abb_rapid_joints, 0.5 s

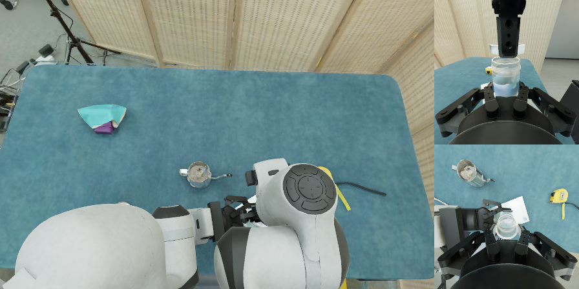R joints -7 -24 27 -158 15 136 -52, 352 -130 182, 0 -1 -100, 25 -97 1, 53. L joints -19 21 -10 -149 -128 115 128, 354 -134 89, 20 -94 -26, -98 -21 0, 51. Camera 273 -3 856, 35 0 -94, 6 -100 3
T_ROB_R: MoveAbsJ [-6.5,-23.7,27.1,-158.0,14.9,135.6,-51.9], vmax, fine, tool0;
T_ROB_R: g_MoveTo 53.2;
T_ROB_L: MoveAbsJ [-19.3,21.0,-9.7,-148.5,-127.8,114.6,128.4], vmax, fine, tool0;
T_ROB_L: g_MoveTo 51.2;

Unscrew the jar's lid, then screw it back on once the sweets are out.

T_ROB_R: MoveAbsJ [-7.0,-20.9,27.9,-158.7,14.4,139.0,-51.5], vmax, fine, tool0;
T_ROB_R: g_MoveTo 13.2;
T_ROB_L: MoveAbsJ [-19.4,21.1,-9.6,-148.5,-127.8,114.5,128.4], vmax, fine, tool0;
T_ROB_L: g_MoveTo 11.3;
